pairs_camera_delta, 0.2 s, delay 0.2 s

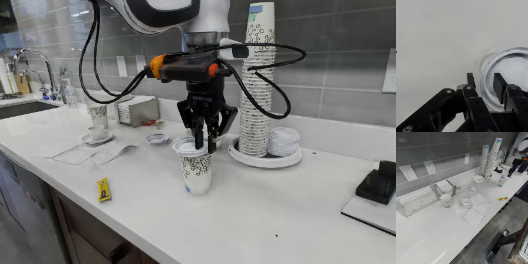R 16 27 492, 1 94 33, -79 -19 59, 29. Camera 341, -5 -94 -34

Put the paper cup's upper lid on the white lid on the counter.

position x=+2 y=+4 z=+2 rotation rx=+0.7 ry=+0.6 rz=-1.7 grip=+1
